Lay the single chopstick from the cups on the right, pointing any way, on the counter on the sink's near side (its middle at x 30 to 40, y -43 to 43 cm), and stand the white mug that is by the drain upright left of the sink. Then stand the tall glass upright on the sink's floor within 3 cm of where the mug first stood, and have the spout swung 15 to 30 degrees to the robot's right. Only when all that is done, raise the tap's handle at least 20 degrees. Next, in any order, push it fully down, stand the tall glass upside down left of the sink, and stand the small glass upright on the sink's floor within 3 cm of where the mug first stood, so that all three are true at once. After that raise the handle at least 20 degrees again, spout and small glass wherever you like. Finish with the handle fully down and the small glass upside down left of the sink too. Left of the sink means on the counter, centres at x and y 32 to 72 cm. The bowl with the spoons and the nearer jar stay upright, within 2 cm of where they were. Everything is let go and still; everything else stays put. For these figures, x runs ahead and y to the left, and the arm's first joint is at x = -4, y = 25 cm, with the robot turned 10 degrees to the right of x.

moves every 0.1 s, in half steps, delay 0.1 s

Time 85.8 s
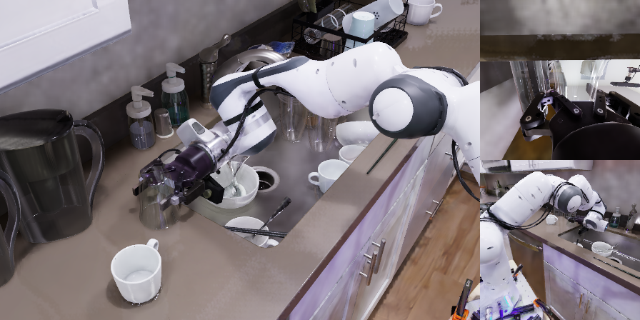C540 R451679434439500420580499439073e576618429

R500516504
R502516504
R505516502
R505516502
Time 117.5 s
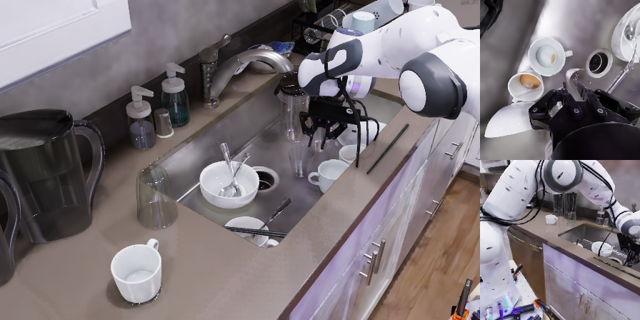C540 R554719534486599501402486512032e591603428

R503500496
R503500496
R503500496
R502500495
R502500495
R502500495
R502500495
R500500496
R500500496
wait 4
R501516497
R500536496
R496560497
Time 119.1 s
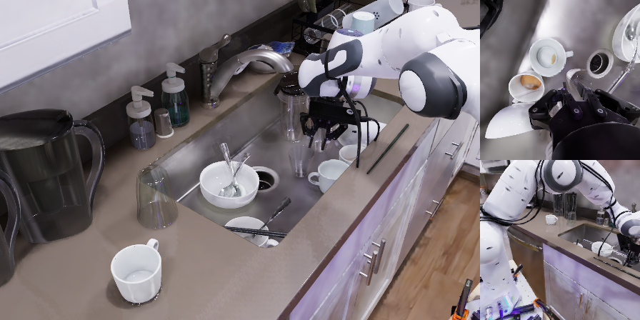C540 R555720532486599500402486512032e591604428

R488582503
R485580509
R482572513
R485548516
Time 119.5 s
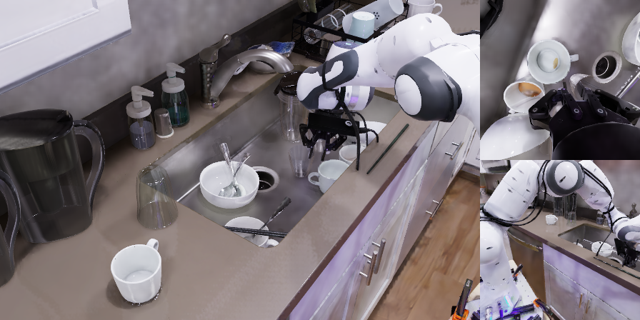C540 R555729531487599500402488512032e590606430

R487526519
R488512521503500505468
R486508522503500505468
R488508521503500505471
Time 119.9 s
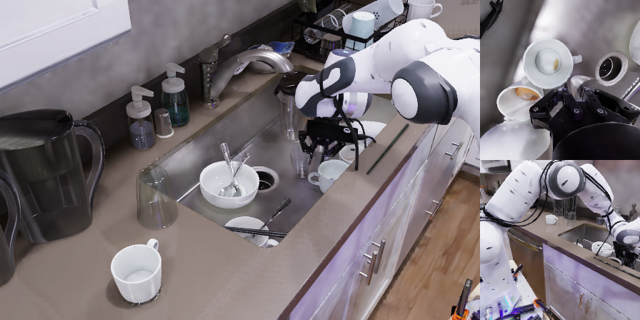C540 R555732530488599500401488512023e589608431

R487508519503500505481
R491510518503500505491
R494512511502500504495
R497512508501500502495
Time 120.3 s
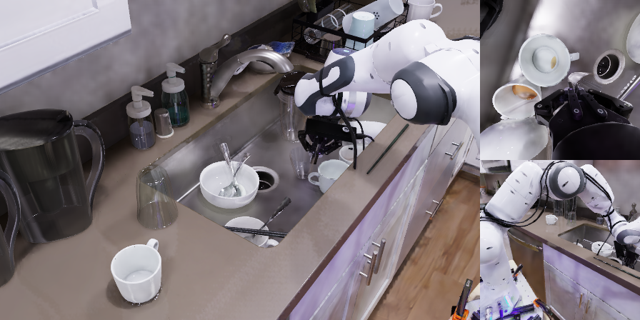C540 R553732532485599501402485512005e589609431

R500510504500500500495
R500510500
R500510500
R501510497
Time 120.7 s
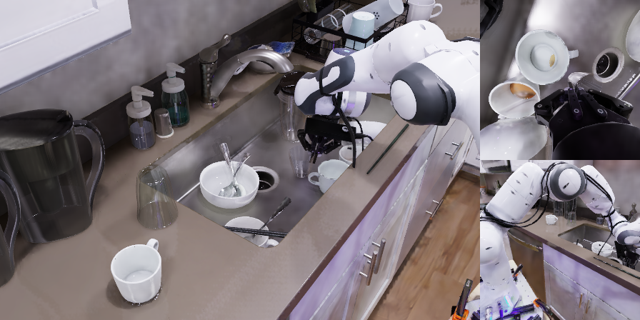C540 R553732533485599502402485512005e590609432

R501510497
R503486496
R505462496
R499434489
R496404482
R478378448
R462362414
R444356367
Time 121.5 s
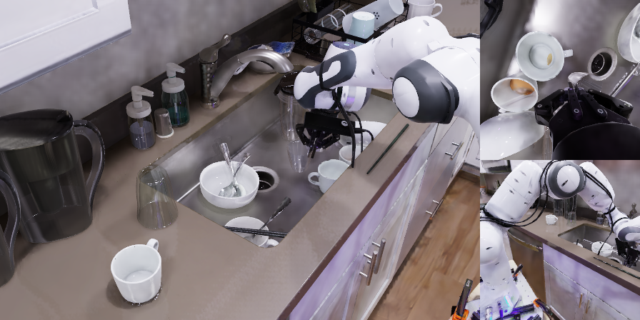C540 R550726533484599502402484511005e590606429

R437358333496502497495
R436366311
R441372304
R448380304
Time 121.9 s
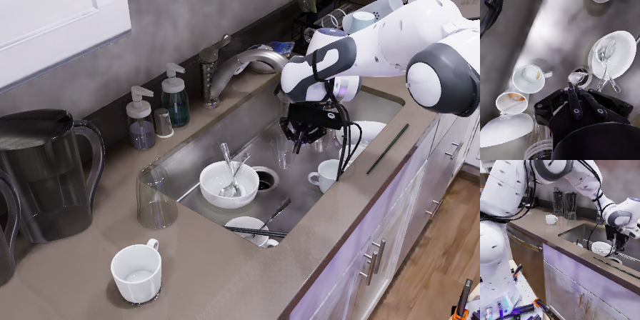C540 R536710516483599501402483510005e589593417

R450386305502506499495
R449392307502506499495
R448396308503506501495
R446402309503506501495
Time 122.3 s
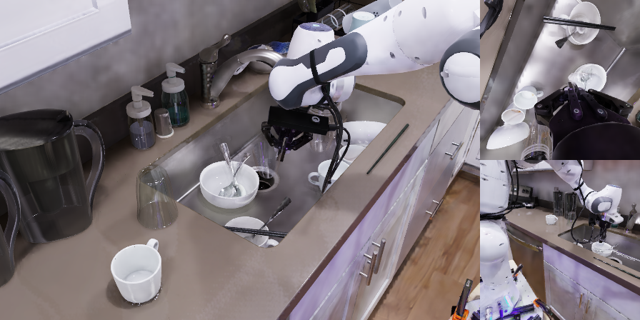C540 R523698491484599500402484510005e593581401

R445408312504506503495
R446414313504506503495
R447420315505506502495
R446428320505506502495
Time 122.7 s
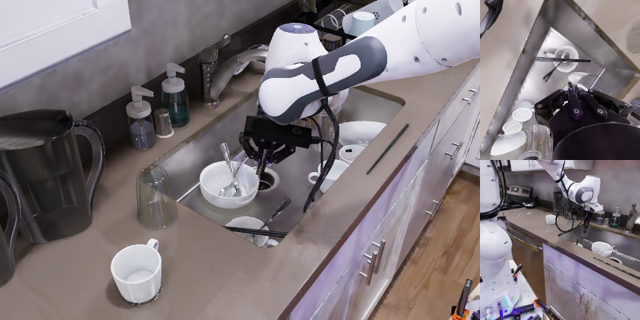C540 R510687465483598499402483510005e599574389

R446436320505506502495
R451448333505506502495
R455458347504506500495
R467472372504506500495
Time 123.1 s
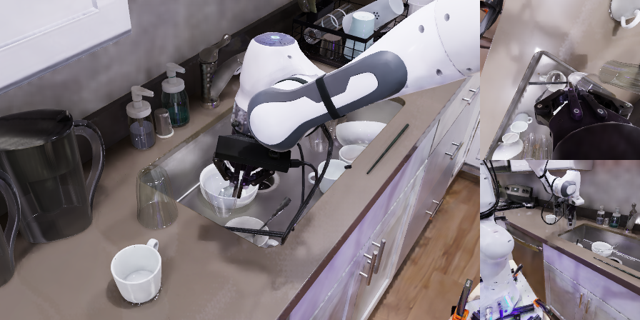C540 R497681438482598499402482510005e602572380

R474482393505506502495
R486494423505506502495
R495502443505506502495
R506508466505506502495
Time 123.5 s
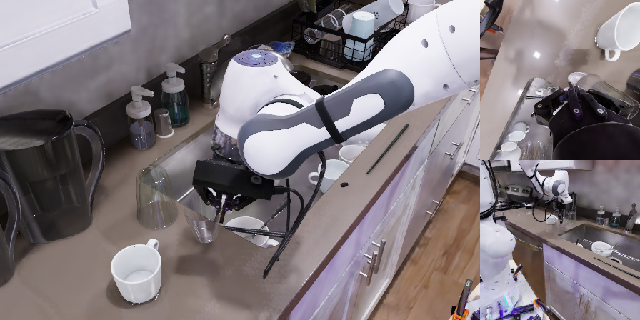C540 R489681422482598499402482510005e602571377

R509512482507506501495
R513510494506506499495
R514508496504504500495
R512502497504504500495
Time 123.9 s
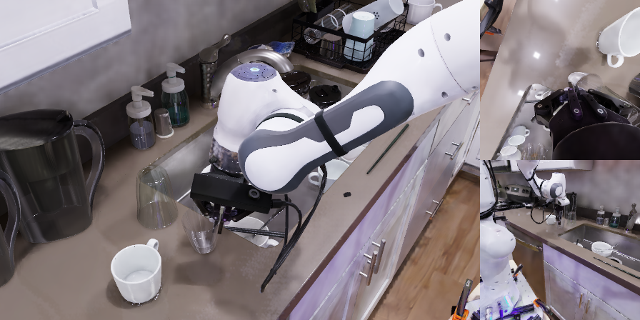C540 R489684419481598500402481510005e601572377

R515506495
R515504495
R517504494
R517504494
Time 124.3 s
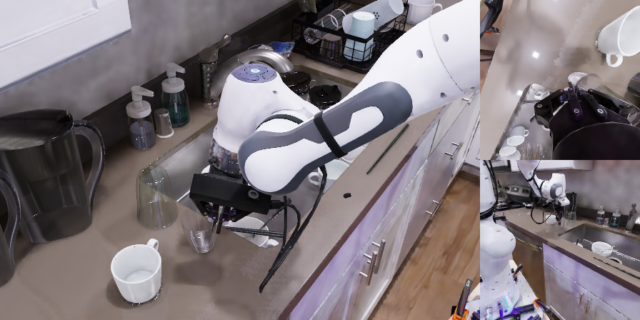C540 R488684419480598500402480510005e601572377

R519504493
R519504493
R519504493
R519504493
R519504493
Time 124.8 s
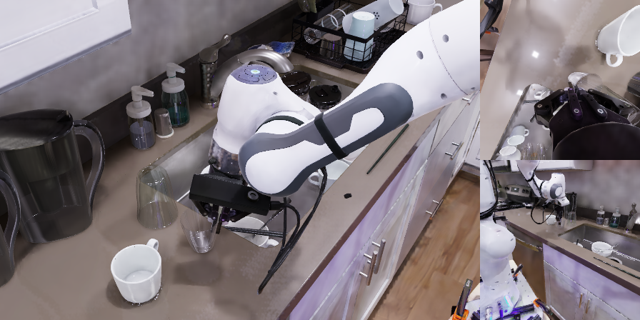C540 R488684419480598501403480511005e601572377

R519504493
R515504495
R513504499
R509504500
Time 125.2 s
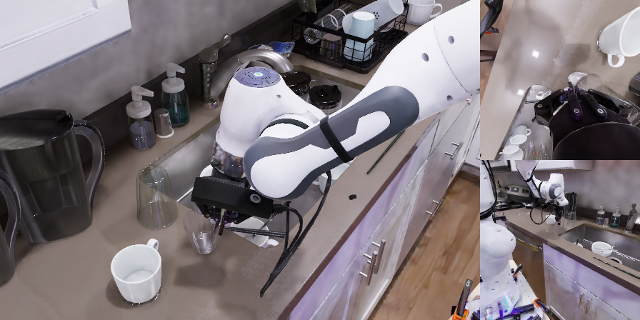C540 R489684418480598502403480512005e602571376

R507504501
R504504500
R504504500
R503504501
R503504501
R503504501
R503504501
R503504501
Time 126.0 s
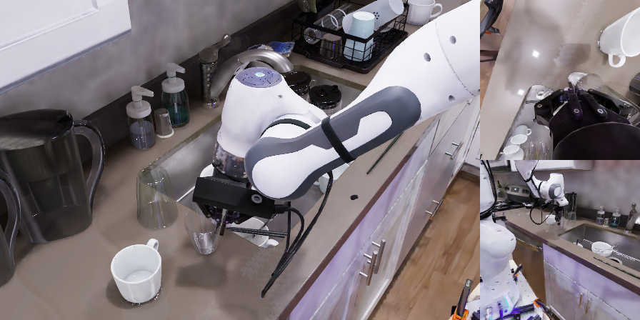C540 R490684418481598503403480512005e603571376

R503504501
R503504501
R503504501
R503504501499500498527
R503504501499500498527
R501502502500500500524
R488488503501500502515
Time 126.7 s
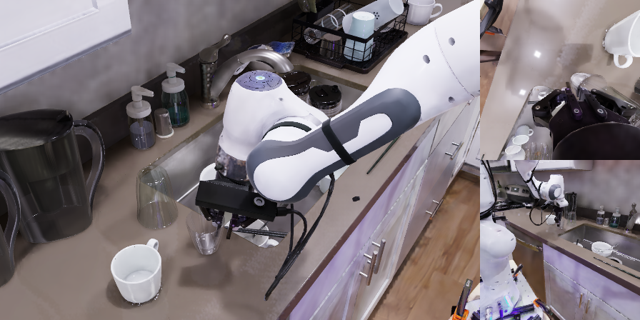C540 R492687418483598502402483512021e602571376

R482480504502500504506
R482478504
R484482503
R489488501
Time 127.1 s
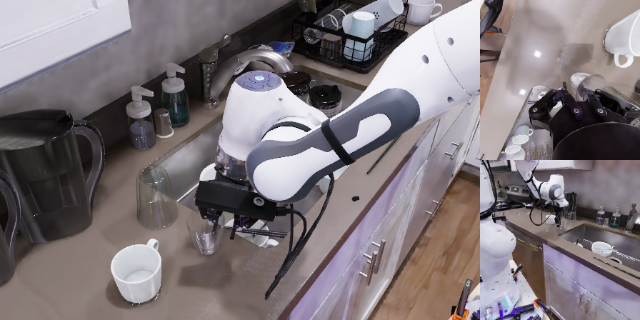C540 R491686419482598502402482512032e602571376

R496494500
hold
hold
hold
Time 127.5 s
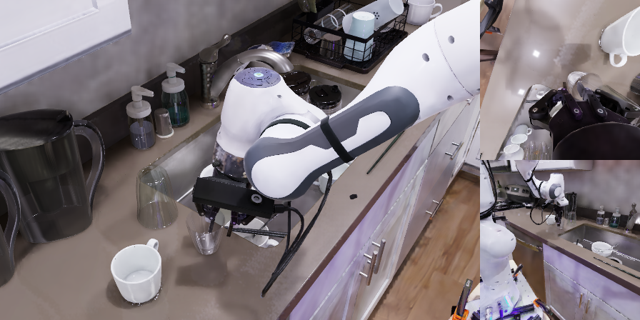C540 R490685419481598503403481512032e602571376

R505480497
R509460496
R514436498491502504500
R518418500485504509500
R519428509459510521507
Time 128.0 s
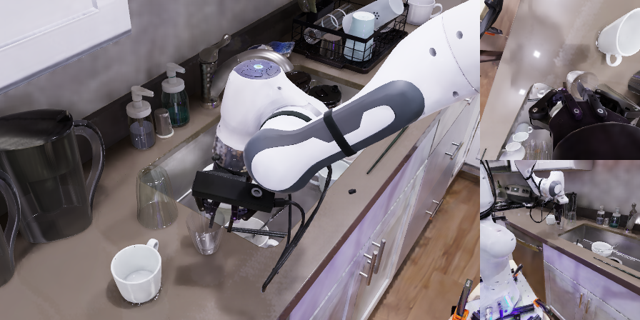C540 R490680418481598501403481513032e604571376

R518444516438514533507
R517468527418518541524
R513484536406520544520
R503498540398518546535
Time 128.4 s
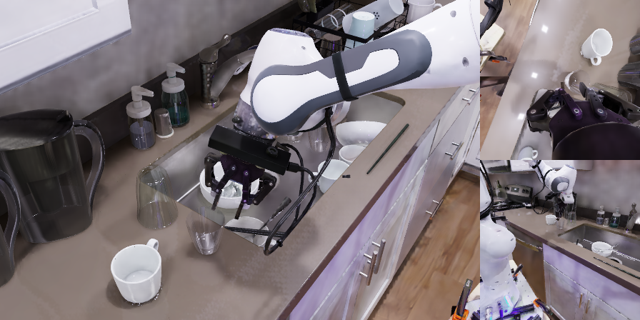C540 R495671418464587467409475533051e608570378

R492508544395518545526
R479528550396516542526
R473546555396514538517
R466566556407510533508
